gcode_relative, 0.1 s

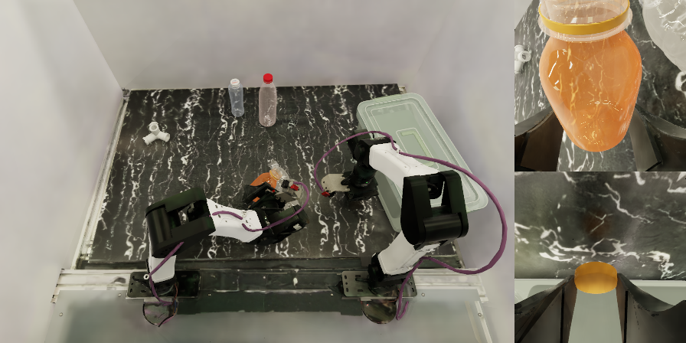R 272 -296 48, -3 1 -100, 97 24 -2, 38. L 264 43 70, 95 15 -28, -10 -70 -71, 56. Camera -171 19 944, 50 2 -86, 0 -100 -2

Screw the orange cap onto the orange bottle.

T1 G91 G1 X6.4 Y12.3 Z17.4 A3.4 B0.9 C1.2 S0.0
T2 G91 G1 X0.0 Y0.0 Z0.0 A0.0 B0.0 C0.0 S15.8
